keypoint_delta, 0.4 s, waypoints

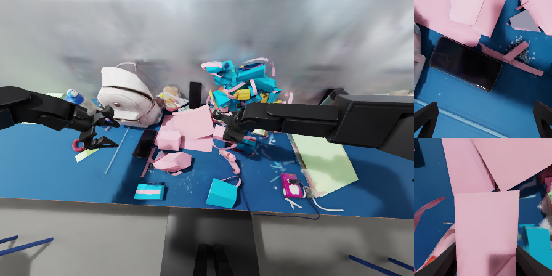R 87 468 292, -32 93 20, 33 -8 94, 50. L -349 425 258, 40 91 12, 29 0 -96, 90. Base. Camera 602, 0 87 50, 100 0 0

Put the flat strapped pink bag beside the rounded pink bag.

R471500474491495504478492498 L500500500501500496499500504 B500500500
